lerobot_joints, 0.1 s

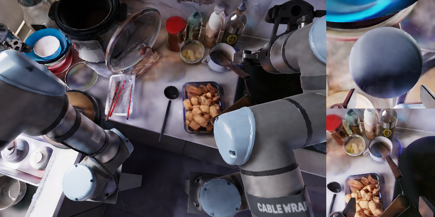R joints -71 -53 -112 -78 81 17, 372 -283 424, 46 0 -89, 0 -100 0, 88. L joints -34 -101 -109 -59 90 66, 402 588 130, 0 0 -100, -17 -99 -1, 87. Camera 44 -78 904, 33 8 -94, 10 -99 -5
{"right_j1.pos": -71.0, "right_j2.pos": -53.4, "right_j3.pos": -112.1, "right_j4.pos": -78.3, "right_j5.pos": 81.4, "right_j6.pos": 16.8, "right_grip.pos": 100, "left_j1.pos": -33.9, "left_j2.pos": -100.8, "left_j3.pos": -109.4, "left_j4.pos": -59.4, "left_j5.pos": 89.9, "left_j6.pos": 65.7, "left_grip.pos": 99}

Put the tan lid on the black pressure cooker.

{"right_j1.pos": -71.0, "right_j2.pos": -53.4, "right_j3.pos": -112.1, "right_j4.pos": -78.3, "right_j5.pos": 81.4, "right_j6.pos": 16.8, "right_grip.pos": 100, "left_j1.pos": -32.5, "left_j2.pos": -96.8, "left_j3.pos": -109.1, "left_j4.pos": -64.0, "left_j5.pos": 89.6, "left_j6.pos": 64.3, "left_grip.pos": 100}
